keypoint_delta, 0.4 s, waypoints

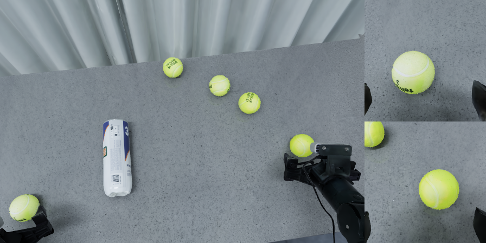R 318 626 190, 2 70 71, 100 0 -4, 100. L -376 632 42, -33 69 65, 90 3 43, 100. Camera 737, 0 91 42, 100 0 0

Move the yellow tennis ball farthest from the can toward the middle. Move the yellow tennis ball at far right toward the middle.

R521498553509531470508528456 L467488530506529471515537455
